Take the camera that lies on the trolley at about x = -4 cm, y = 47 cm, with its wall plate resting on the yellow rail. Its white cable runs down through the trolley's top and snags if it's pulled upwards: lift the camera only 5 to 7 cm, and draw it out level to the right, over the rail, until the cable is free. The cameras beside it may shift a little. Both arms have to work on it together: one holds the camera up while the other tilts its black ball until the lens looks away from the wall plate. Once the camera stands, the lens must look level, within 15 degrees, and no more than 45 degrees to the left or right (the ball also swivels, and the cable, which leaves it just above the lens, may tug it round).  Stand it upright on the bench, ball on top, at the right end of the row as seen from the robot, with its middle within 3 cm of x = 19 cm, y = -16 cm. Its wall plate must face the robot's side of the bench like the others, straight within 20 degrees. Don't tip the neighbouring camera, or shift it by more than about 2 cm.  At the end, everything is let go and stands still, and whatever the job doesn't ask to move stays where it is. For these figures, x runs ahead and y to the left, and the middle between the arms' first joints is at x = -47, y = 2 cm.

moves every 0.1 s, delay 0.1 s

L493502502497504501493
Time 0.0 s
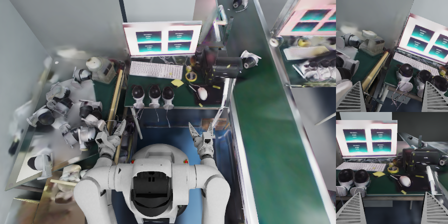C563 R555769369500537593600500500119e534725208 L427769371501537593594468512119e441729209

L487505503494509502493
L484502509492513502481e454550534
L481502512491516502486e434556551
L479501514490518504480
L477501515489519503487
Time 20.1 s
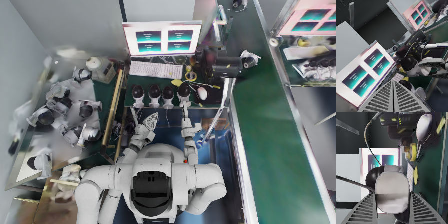C563 R536801421493495600499600505066e525763263 L490756380543517589561567457000e417747227

R501533516500503499490
R497529511
R498523506
R498518504e511504511
R498513502e511504506
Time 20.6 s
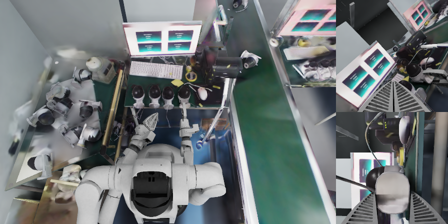C563 R536814426496494600499600506066e527765274 L490756380543517589561567457000e417747227

R501510501
R500505501
R497502501
R498501500
R498501500
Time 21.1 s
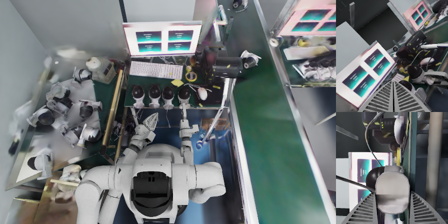C563 R537816426496495600500600505066e529766276 L490756380543517589561567457000e417747227

R497501500
R497501500
R498501500
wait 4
R499501500500500500519
R499501500500500500519
R499500500499500500518
hold
R500502498
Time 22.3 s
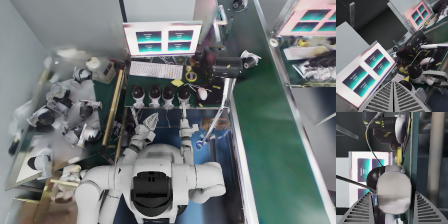C563 R536816426496495600501600505083e529766276 L490756380543517589561567457000e417747227

R500503498
hold
R500500490
R501500482
R501499471
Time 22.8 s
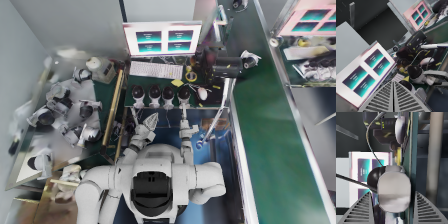C563 R537816423496495600501600505083e529766272 L490756380543517589561567457000e417747227

R501496465
R501496465
R501495468
R501497481e507497480
R500500492e507500491
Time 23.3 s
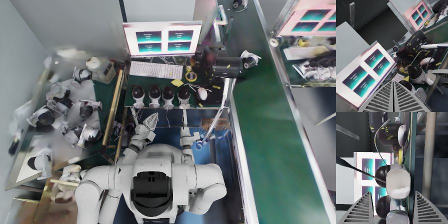C563 R536813410496495600500600505083e529764260 L490756380543517589561567457000e417747227

R504501499
R503500500
R503500500
R503500500
hold
hold
